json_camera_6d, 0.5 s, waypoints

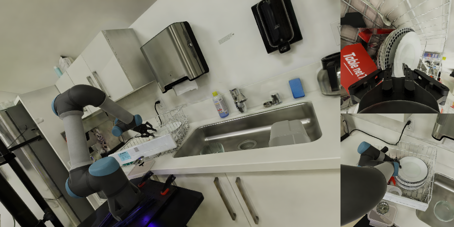R -128 149 1341, 94 34 9, 35 -92 -17, 30. Camera 572, -45 -88 -18
{"arm": {"position": [-0.128, 0.149, 1.341], "rotation": [-0.022, -0.188, 0.982, 0.348, -0.922, -0.169], "gripper": 0.030}}

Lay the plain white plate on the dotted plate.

{"arm": {"position": [-0.153, 0.152, 1.341], "rotation": [-0.027, -0.193, 0.981, 0.360, -0.917, -0.171], "gripper": 0.030}}
